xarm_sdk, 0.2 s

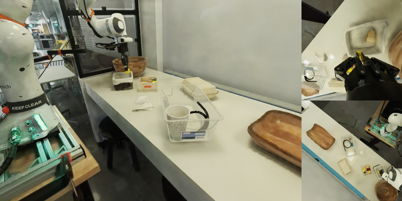R 579 224 137, -3 -17 -99, 68 72 -14, 14. Camera 19 -696 406, 57 69 -45, 75 -66 -6
arm.set_servo_cartesian([579.2, 224.1, 137.1, -171.8, 5.3, 137.2])
arm.set_gripper_position(137)

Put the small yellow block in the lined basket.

arm.set_servo_cartesian([572.6, 228.2, 137.9, -170.0, 6.7, 136.4])
arm.set_gripper_position(0)
